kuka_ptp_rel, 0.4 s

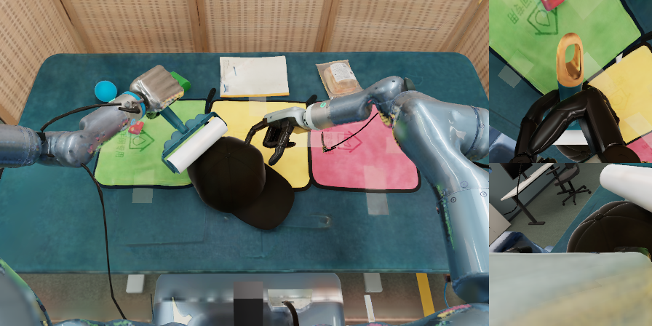R joints 82 -90 -23 -35 -128 49 139, 430 -29 135, -67 69 -27, 72 52 -47, 96, tips -18 78 133, -24 158 136, -35 86 99, -47 84 79, -64 80 72. L joints -59 -66 -12 -89 44 33 54, 527 202 176, 1 -4 -100, 74 -67 3, 25, tips 26 95 108, 50 122 128, 46 83 83, 57 81 65, 70 83 52. Camera -5 4 844, 50 1 -87, 1 -100 0

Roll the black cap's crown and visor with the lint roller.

R: GRIP(95.3)
L: PTP_REL {A1 -8.01, A2 0.49, A3 5.47, A4 -13.90, A5 -10.38, A6 16.40, A7 17.19}
L: GRIP(19.1)
